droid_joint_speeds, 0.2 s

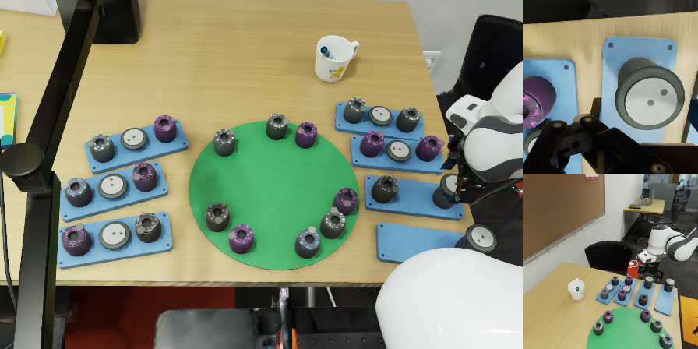R joints -71 57 34 -112 -62 149 -78, 469 -296 77, 0 1 -100, -99 11 0, 82. Camera -12 202 877, 53 -10 -84, -5 -100 9

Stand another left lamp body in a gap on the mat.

[0.21, -0.10, -0.02, -0.18, -0.08, 0.07, 0.80, 0.06]
